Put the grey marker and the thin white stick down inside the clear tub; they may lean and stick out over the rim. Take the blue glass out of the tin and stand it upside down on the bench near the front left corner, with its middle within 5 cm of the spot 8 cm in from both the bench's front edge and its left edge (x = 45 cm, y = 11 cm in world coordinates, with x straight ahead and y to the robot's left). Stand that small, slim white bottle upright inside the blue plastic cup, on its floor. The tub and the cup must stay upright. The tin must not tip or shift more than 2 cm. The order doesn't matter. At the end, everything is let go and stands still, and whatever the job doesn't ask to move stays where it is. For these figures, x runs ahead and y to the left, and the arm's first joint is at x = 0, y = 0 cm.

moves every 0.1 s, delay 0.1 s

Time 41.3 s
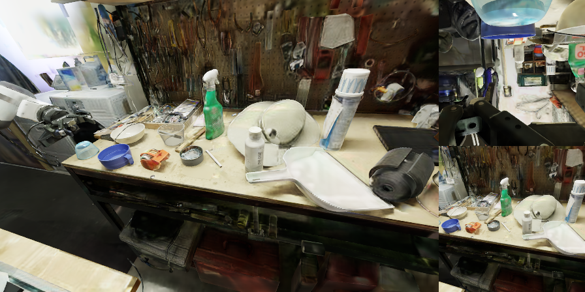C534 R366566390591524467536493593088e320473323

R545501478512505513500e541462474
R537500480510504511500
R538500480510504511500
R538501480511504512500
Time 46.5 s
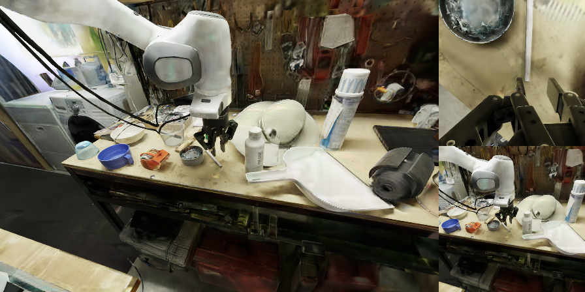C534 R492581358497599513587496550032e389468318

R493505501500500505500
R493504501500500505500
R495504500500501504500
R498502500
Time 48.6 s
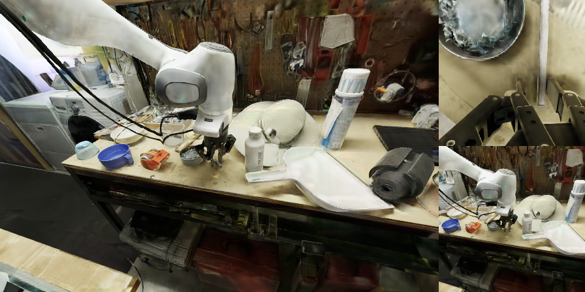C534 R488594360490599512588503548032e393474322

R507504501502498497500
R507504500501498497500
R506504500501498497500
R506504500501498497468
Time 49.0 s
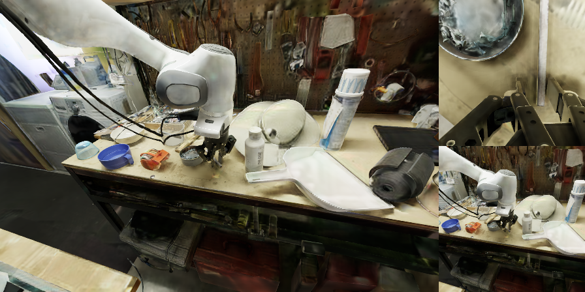C534 R489594360489599513588503547032e393474322

R506503500501498497468
R506504500501498497471
R505504499501498497481
R505504499501498497490
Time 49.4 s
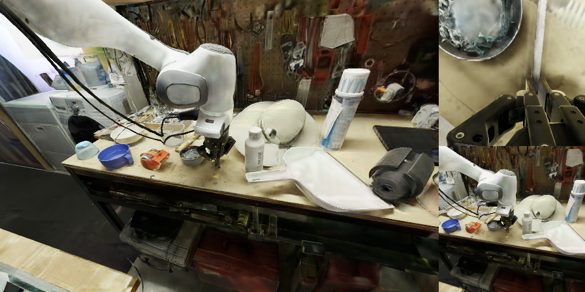C534 R489594360490599513588503548008e394474322

R505504499501498497492
R503504499500499498492
R501504498500499499492
R500504498
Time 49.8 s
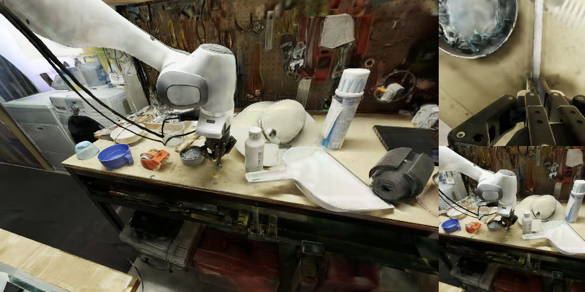C534 R490594361492599514587501549008e394474322

R499504498
R499504498
R499504498
R499498498
R499492498
R499474498
R499456498
R499439498
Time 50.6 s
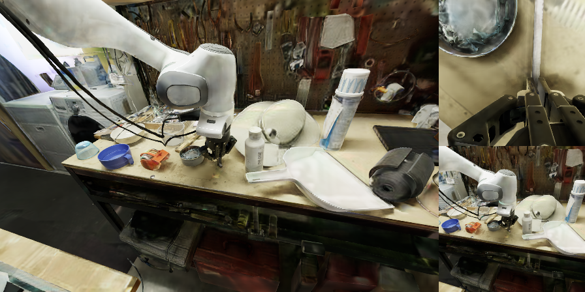C534 R491593361493599514587499550008e393473321

R495427498
R490439498499502502493
R487457498499502503493
R487476496498502504493
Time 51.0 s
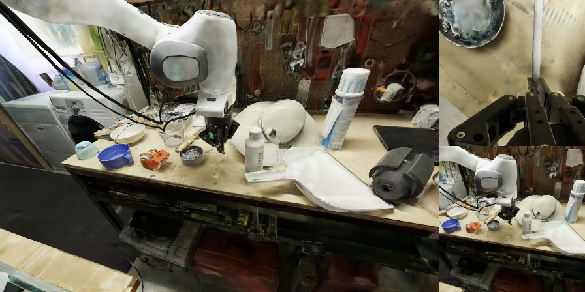C534 R494579361495599516586496550008e391469317

R487487495497502504492
R488491494496502504492
R488491494496501503492
R491491496497501502493
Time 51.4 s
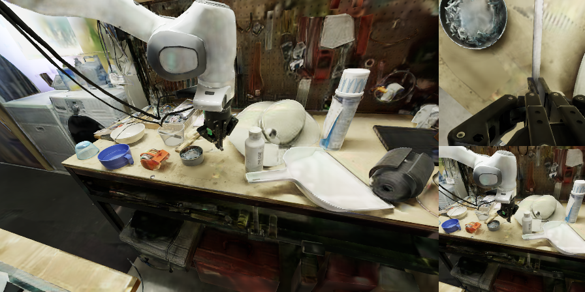C534 R492577361494599515587498550008e390468316

R493491498
R496493499
R498496499
R499499499
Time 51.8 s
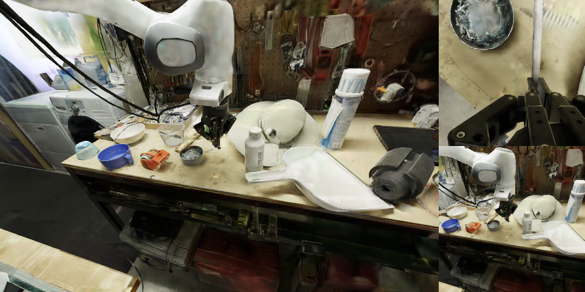C534 R491575360492599513587500549008e389467316

hold
R499502500
R499502500
hold
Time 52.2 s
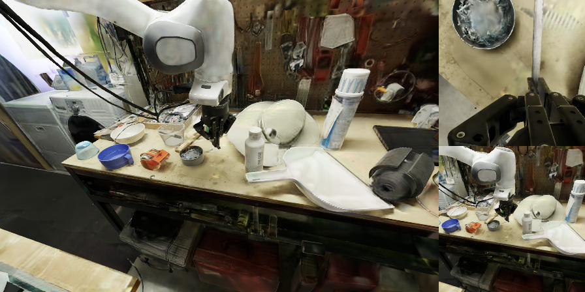C534 R490574360492599513587501549008e389466316

hold
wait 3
R485489498495496495493
R469479496490493490493
R459474505488491487493
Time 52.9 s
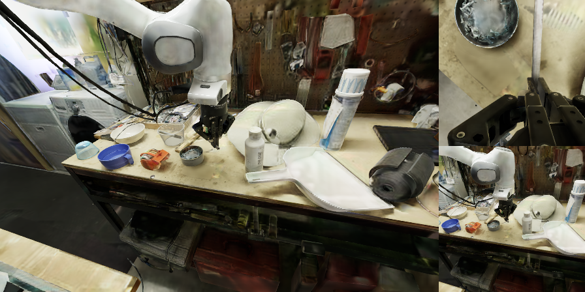C534 R489574359493599509586501551008e387465315

R453473516489491487493
R457478519491493488493
R463483522491493488493
R468487524490493488493
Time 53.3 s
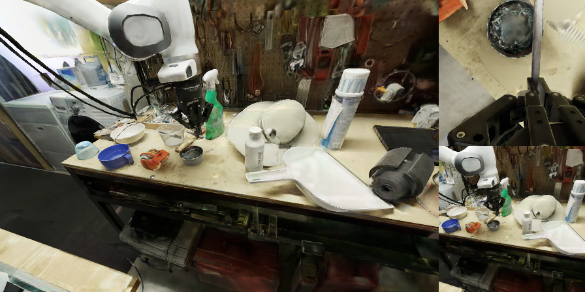C534 R476566364506600495580499560008e376458310

R474489524491494488493
R476491529490494488493
R478493532490494487493
R481494531490494488493
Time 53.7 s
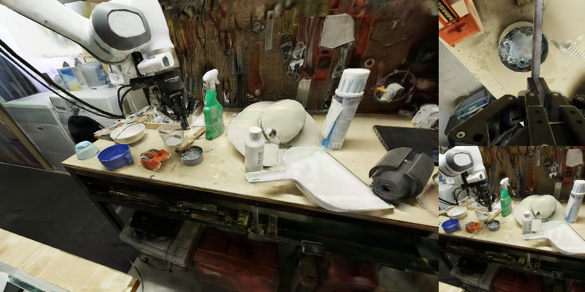C534 R465563373519597484574497567008e369455309

R482496533489494488493
R483499534487494488493
R487501534486495488493
R489504538485494487493
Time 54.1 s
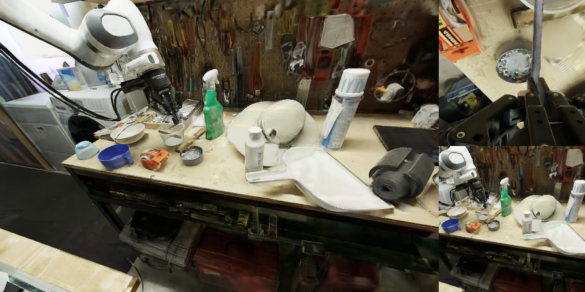C534 R457563381529593478568496573008e365456312

R492508542485494486493
R494509541485494486493
R498513537486495486493
R501514532488496488493
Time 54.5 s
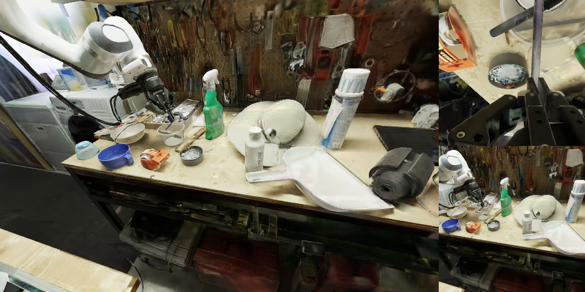C534 R451566392541586470562498579008e360461321

R504513527489497489493
R505511523491498491493
R506506517493499493493
R506506512495500495493
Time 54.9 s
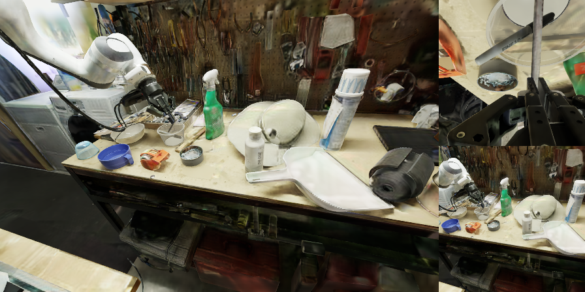C534 R449570399550580465558500582008e356468329

R506507508496501496493
R506508506497502497493
R505509506498502497493
R505510506498501498493
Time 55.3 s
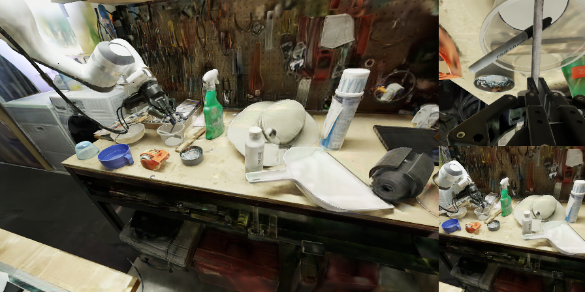C534 R449572399551578464557500582008e355470332

R505511506
R505509507
R505507507499501499525
R505506508500501499525
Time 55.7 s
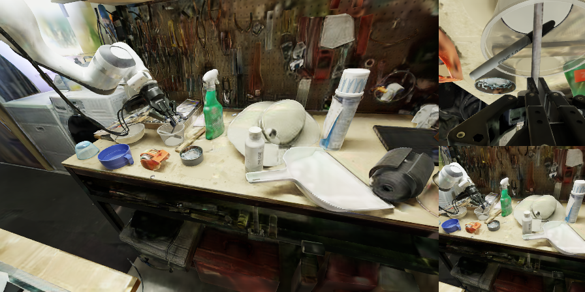C534 R449574399551577463558501582008e355471333

R505505508500501499524
R505504508500501499514
R505504508500501499505
R505504507
